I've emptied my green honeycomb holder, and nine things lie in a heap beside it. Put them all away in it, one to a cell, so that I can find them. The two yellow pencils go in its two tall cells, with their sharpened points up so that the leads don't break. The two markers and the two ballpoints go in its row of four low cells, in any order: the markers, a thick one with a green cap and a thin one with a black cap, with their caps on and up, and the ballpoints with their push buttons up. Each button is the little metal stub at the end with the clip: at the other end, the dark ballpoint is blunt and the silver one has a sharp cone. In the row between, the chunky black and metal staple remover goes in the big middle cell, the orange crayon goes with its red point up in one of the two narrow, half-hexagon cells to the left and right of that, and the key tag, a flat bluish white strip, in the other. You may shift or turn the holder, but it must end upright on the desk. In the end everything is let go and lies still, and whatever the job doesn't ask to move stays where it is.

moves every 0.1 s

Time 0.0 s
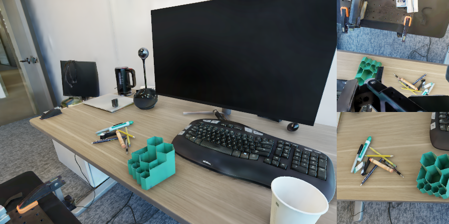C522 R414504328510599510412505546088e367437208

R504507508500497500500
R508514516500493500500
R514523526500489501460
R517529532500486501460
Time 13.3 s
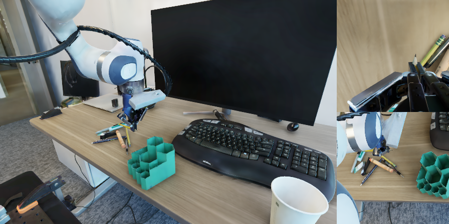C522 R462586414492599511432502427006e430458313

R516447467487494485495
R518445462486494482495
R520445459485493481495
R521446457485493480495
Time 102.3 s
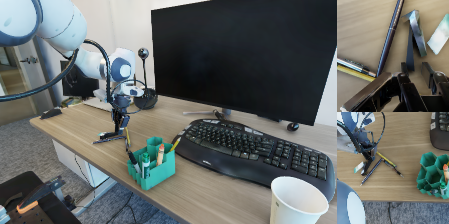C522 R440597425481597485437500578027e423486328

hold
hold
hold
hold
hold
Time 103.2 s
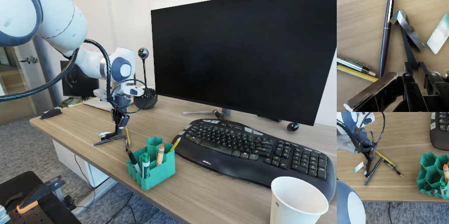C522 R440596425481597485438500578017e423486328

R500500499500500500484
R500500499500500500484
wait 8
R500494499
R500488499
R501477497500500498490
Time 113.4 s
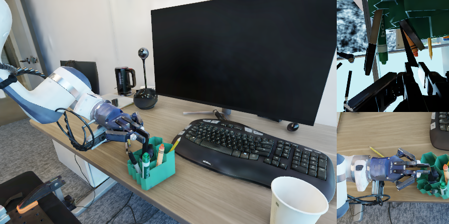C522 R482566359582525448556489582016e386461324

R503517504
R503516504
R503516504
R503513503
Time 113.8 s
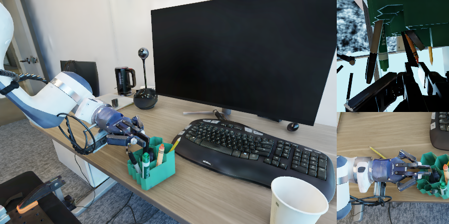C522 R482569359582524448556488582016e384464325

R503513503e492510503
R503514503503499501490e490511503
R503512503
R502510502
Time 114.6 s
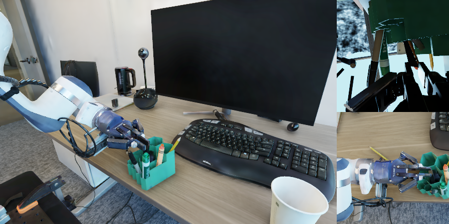C522 R482572359582525448556487582016e381468326

R502505501501498501508
R502504499501499501508
R501504498
R500502497
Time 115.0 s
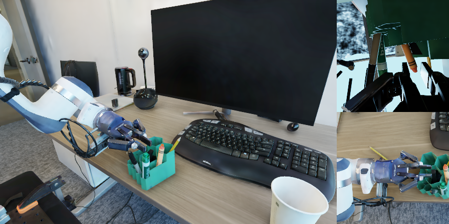C522 R483573360582526449555487582024e380469327

R500501497
R499500498
R499499499
R498499499
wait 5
R495497503
R490494506
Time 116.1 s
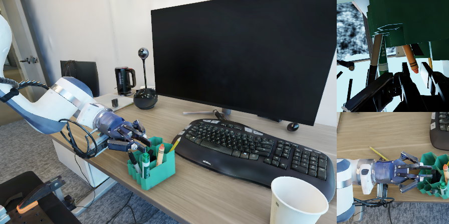C522 R482574360582526449555487582024e380468326

R482490511500499501500
R475486515
R471481518499497504500e486486490
R470477519498496506500e487479487
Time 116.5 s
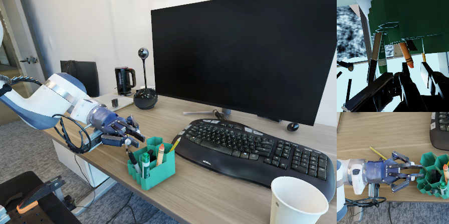C522 R476571365583529452553487584024e377466324

R472475520497492511500
R474475519497488514500
R475482519497486518500
R476488521498483520500
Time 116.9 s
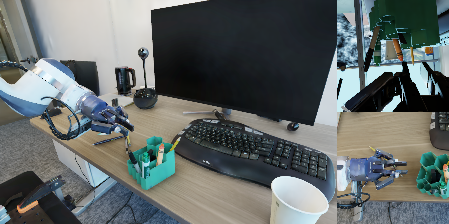C522 R468566372583539461545495589024e375458320

R476495523497481521500
R475501524497480521500
R473505525497480521500
R473507526497480521500
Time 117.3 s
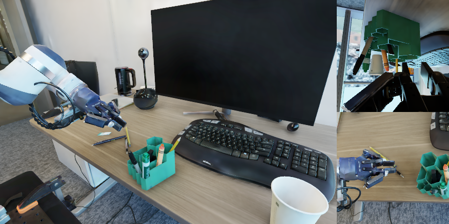C522 R459567380579556475528504596024e378449314

R474507527498480521500
R475507528498480521500
R475507528498480520500
R475507527497480520500
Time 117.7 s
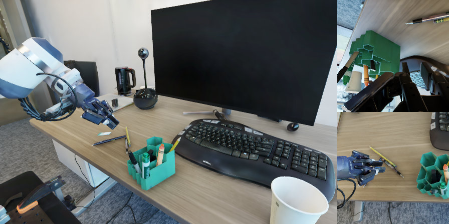C522 R451570389569571489507509599024e383444311

R474510526497480520500
R474513525497481521500
R474516524497481521500
R475519523497481521500
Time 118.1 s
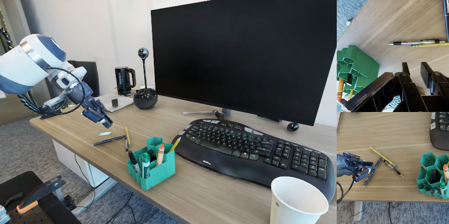C522 R443574397554584500486509599024e390442310

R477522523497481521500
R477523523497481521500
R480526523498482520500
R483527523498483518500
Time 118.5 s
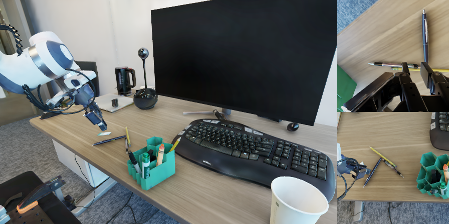C522 R436579402534594507466506594024e397443311

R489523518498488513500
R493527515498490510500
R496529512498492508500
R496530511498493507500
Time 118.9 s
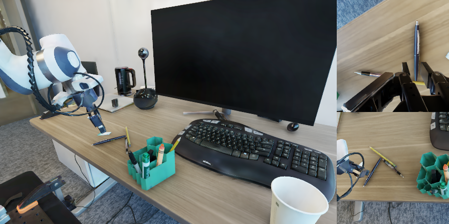C522 R433583405523597509456502590024e403445312

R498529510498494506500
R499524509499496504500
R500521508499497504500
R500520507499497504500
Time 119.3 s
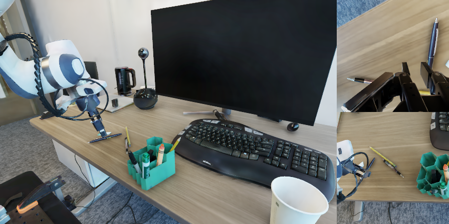C522 R432588406519598509453501588024e406447314

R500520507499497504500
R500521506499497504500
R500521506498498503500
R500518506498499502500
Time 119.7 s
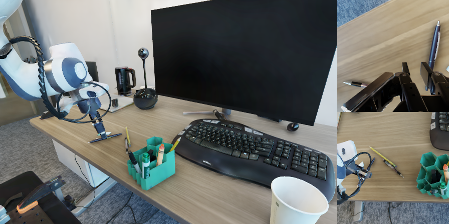C522 R432590406517598509450500587024e408449315

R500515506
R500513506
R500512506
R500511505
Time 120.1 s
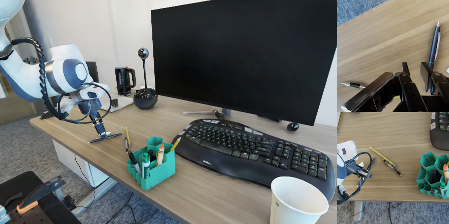C522 R432591406516598509450500587024e408450316

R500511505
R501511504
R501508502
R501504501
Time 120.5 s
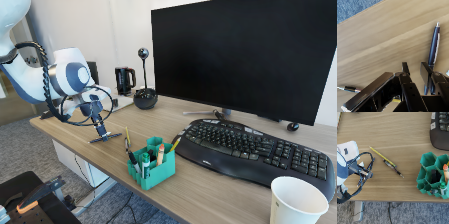C522 R432594407515598509450500587024e409452317

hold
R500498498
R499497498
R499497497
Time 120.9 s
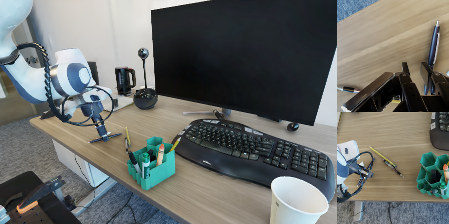C522 R432594408515598508450500587024e410452318

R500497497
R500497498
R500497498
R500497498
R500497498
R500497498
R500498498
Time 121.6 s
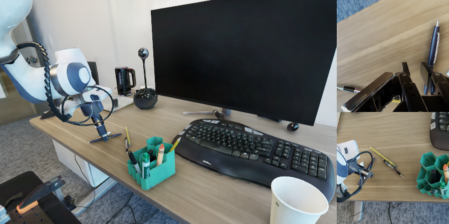C522 R432594408515598508450501587024e410452318

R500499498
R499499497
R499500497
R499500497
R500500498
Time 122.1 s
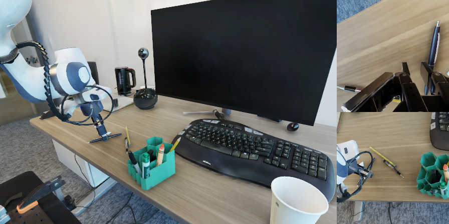C522 R432594407515599508450501587024e409452317

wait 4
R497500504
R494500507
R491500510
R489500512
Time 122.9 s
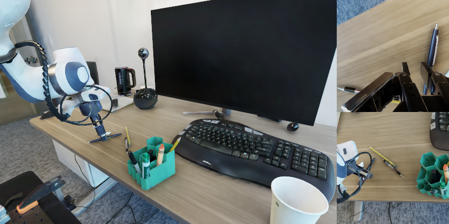C522 R431593407515599508450501586024e409452317

R489500513
R491500513
R492501513
R493502514
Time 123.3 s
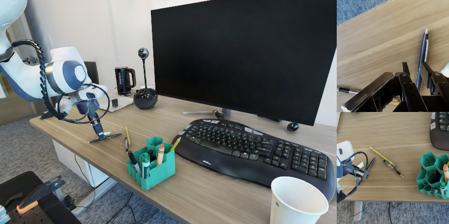C522 R428592409515598509449500586024e408452318

R493503514
R495504512
R497505510
R499506509
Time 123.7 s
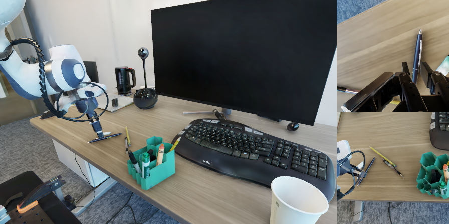C522 R427592410515598509448501586024e407452318

R499507508
R499507508
R499507508
R499506507
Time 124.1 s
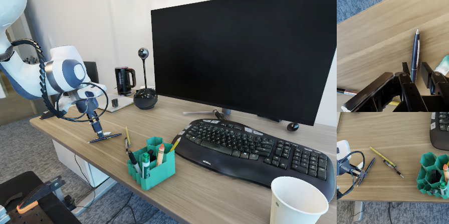C522 R427592412515599508450501587024e407453318

R500505505
R501502502
hold
hold
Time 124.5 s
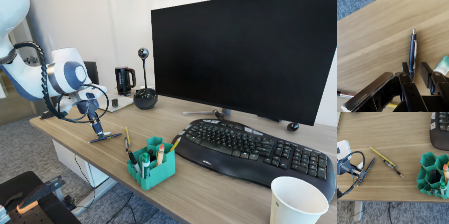C522 R427594413515599508450501587024e407454320

R501498499
R501498498
R501498498
R501498498
R501498498
R501498498
R501498498
R501498498
R501498498
R501498498
R501498498
R500498498
R500499498
R500499498
R500500498
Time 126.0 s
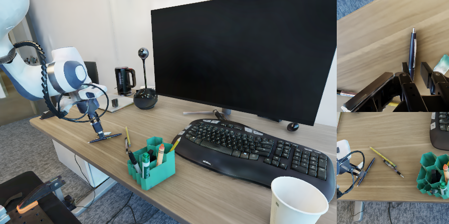C522 R427593413515598508450501587024e407454319

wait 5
R500502502
R501505504501501500500
R501506504
R501508504
R501509504
R500510505
R500511505
R500512506
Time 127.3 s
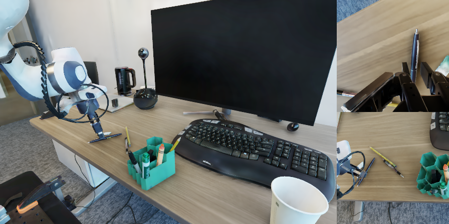C522 R427594412515599508450501587024e407454319

R500512506
R500513506
R501512507
R501512508
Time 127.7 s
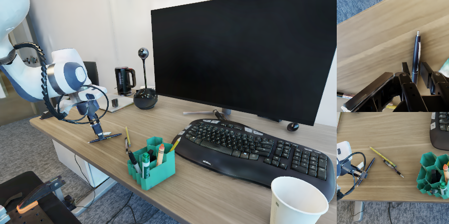C522 R427595411515599507450502587024e407454320

R501511507
R500510507
R500509507
R500509507
R500509507
R500509507
R500509507
R500508507
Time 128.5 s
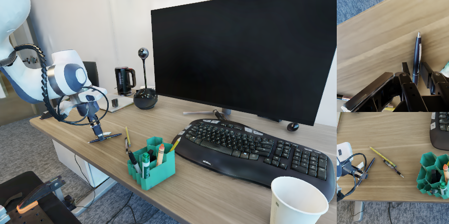C522 R427596411515599507451501587024e407455320

R501506507
R501503506
R501501506
R500500504
